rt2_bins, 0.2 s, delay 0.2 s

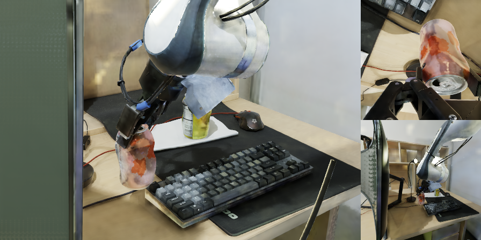R 505 319 153, 40 27 -88, -55 83 0, 65. Camera -197 609 484, 81 -45 -37, -48 -87 0

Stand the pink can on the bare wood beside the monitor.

0 118 146 121 128 128 134 68
